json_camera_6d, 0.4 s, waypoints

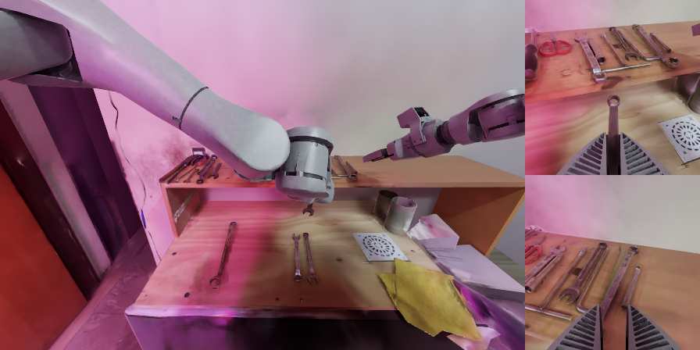R 386 -58 687, -21 17 96, 97 -11 23, 27. L 147 56 570, 27 22 94, 95 9 -30, 11. Base. Camera 611, -1 -91 -41
{"right": {"position": [0.386, -0.058, 0.687], "rotation": [-0.144, -0.980, 0.140, 0.968, -0.109, 0.227], "gripper": 0.027}, "left": {"position": [0.147, 0.056, 0.570], "rotation": [0.150, -0.971, 0.184, 0.950, 0.090, -0.298], "gripper": 0.011}, "base": [0.000, 0.000, 0.000]}

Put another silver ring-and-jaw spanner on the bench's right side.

{"right": {"position": [0.386, -0.058, 0.687], "rotation": [-0.143, -0.980, 0.139, 0.968, -0.109, 0.227], "gripper": 0.027}, "left": {"position": [0.112, 0.157, 0.669], "rotation": [0.051, -0.962, 0.269, 0.989, 0.010, -0.149], "gripper": 0.000}, "base": [0.000, 0.000, 0.000]}
